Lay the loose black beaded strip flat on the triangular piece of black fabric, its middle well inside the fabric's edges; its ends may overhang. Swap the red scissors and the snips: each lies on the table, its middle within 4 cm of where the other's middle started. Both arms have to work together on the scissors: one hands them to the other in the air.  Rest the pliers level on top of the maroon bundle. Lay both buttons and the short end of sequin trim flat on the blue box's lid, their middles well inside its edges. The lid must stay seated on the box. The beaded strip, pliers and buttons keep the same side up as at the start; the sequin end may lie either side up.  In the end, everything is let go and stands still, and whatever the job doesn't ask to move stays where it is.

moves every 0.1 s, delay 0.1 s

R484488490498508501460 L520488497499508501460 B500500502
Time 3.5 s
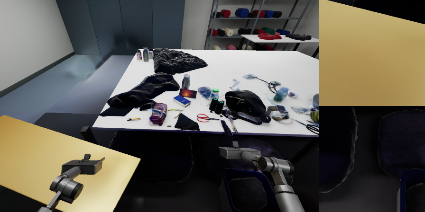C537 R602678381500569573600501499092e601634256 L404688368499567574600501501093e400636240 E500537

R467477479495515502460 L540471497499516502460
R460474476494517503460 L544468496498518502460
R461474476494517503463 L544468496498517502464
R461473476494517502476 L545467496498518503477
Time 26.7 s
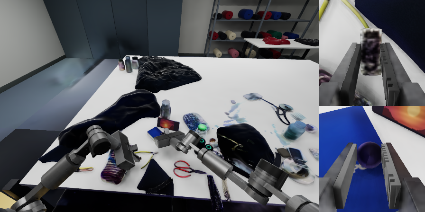C537 R505678402473557578595500532020e574614293 L473667350538590522538507408015e402625284 E500537

R498504502500500500504
R497507505
R497507505499500499490
R496507504
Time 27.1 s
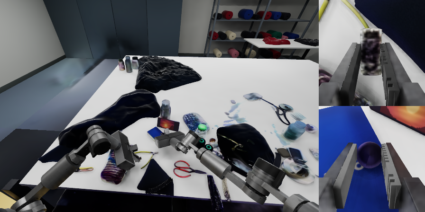C537 R505680404474557578595500532020e571613293 L473667350538590522538507408015e402625284 E500537

R497506503500500500504e485499494
R499504501e489500494
R499501500500500501514
R499501500500500500513
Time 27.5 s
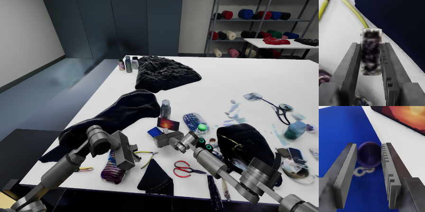C537 R504682405474557578595500532029e566611293 L473667350538590522538507408015e402625284 E500537

R500500500500500500506
hold
hold
hold
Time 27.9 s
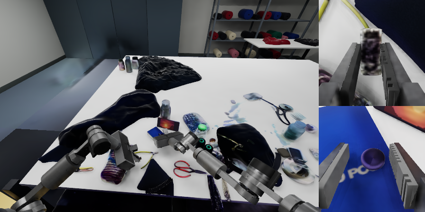C537 R503682405473557578595500532032e567612292 L473667350538590522538507408015e402625284 E500537

R501492496
R502484492
R513476484494503499532
R521470475488506498532
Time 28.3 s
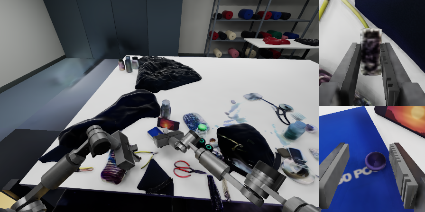C537 R505676400475560576595501531043e572614292 L473667350538590522538507408015e402625284 E500537

R523468473486507498521
R522467473486507498508
R522467473486507498500e500495504
R521466473487507498500e495492505
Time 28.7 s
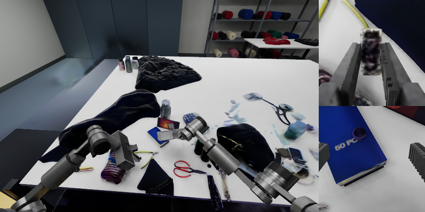C537 R517660387486578561598503518064e578614294 L473667350538590522538507408015e402625284 E500537

R512482485493504499500
R502496497
hold
hold
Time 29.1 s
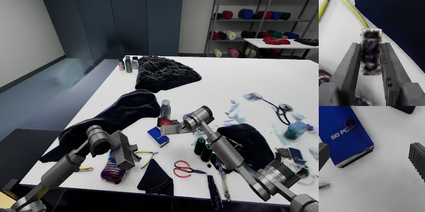C537 R518656385487579559599504516064e578613295 L473667350538590522538507408015e402625284 E500537

hold
R504503496499501500500e503502499
R515513486496502501500e511510493
R529525471492504502500e521520485
R542535456489506502500e530526477
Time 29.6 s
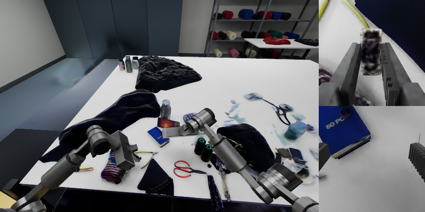C537 R526663376488584553599507512064e585620289 L473667350538590522538507408015e402625284 E500537

R550540444487507501500e536530469
R557541433486507500500e540529462
R559538425486507498500e542527457
R559533421486506497500e541521454
